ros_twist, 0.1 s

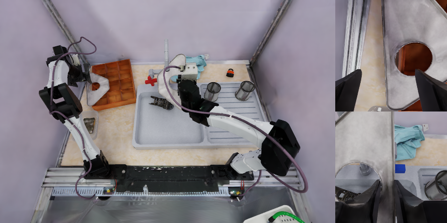R 363 -84 260, 98 2 -18, 2 -100 2, 22. L 488 504 108, 42 11 -90, 25 -97 0, 79. Camera -128 -28 855, 49 3 -87, 1 -100 -3

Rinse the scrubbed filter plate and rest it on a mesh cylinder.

right_twist: {linear: {x: 0.000, y: -0.025, z: -0.007}, angular: {x: -0.02, y: 0.08, z: 0.01}}
right_gripper: {position: 0.002}
left_twist: {linear: {x: 0.000, y: 0.000, z: 0.000}, angular: {x: 0.00, y: 0.00, z: 0.00}}
left_gripper: {position: 0.080}
